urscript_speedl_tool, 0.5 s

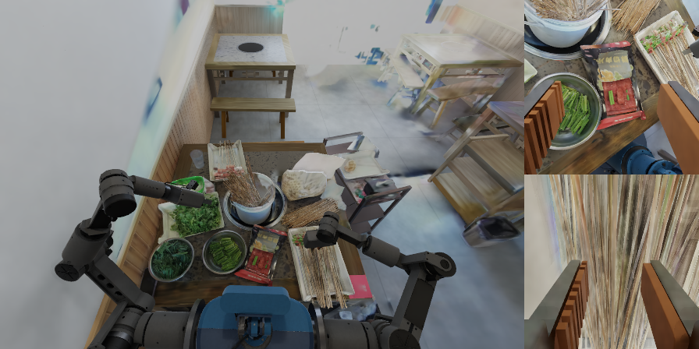R 269 1006 392, 1 100 0, 99 -1 11, 23. L -193 636 413, 52 79 33, 82 -34 -47, 40. Camera 1147, 1 77 64, 100 -2 0

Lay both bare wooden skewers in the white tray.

speedl(in_tool([-0.025, 0.000, -0.090, 0.00, 0.00, 0.00]), a=5) # right
rq_move(106) # right
speedl(in_tool([0.000, 0.000, 0.000, 0.00, 0.00, 0.00]), a=5) # left
rq_move(107) # left
